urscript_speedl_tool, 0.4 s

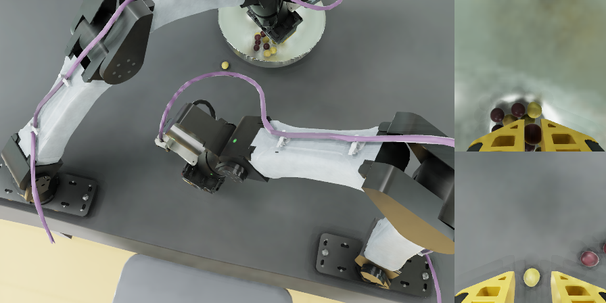R -49 820 273, -34 92 19, 49 -1 87, 23. L 113 809 565, 31 92 24, 60 1 -80, 7. Camera 858, 0 94 35, 100 0 0

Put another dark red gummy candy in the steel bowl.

speedl(in_tool([-0.038, -0.007, 0.045, 0.02, -0.17, -0.02]), a=5) # right
rq_move(190) # right
speedl(in_tool([0.012, -0.002, -0.023, -0.02, 0.06, -0.01]), a=5) # left
rq_move(189) # left
